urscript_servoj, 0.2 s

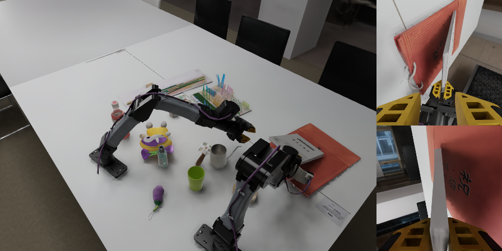R joints -7 107 43 42 1 96, 476 -369 98, 92 -13 -37, -36 14 -92, 10. L joints -48 131 104 -4 -2 -105, 436 -164 151, 60 -62 -51, 52 -18 83, 31. Camera -357 -445 956, 57 45 -69, 62 -78 0
servoj([-0.1190, 1.8691, 0.7435, 0.7414, 0.0233, 1.6684]) # right
rq_move(226) # right
servoj([-0.8372, 2.2855, 1.8182, -0.0702, -0.0294, -1.8356]) # left
rq_move(170) # left

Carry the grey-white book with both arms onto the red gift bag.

servoj([-0.1479, 1.9971, 0.7443, 0.9423, 0.0132, 1.6397]) # right
rq_move(240) # right
servoj([-0.8390, 2.2568, 1.8345, -0.0723, -0.0295, -1.8389]) # left
rq_move(174) # left
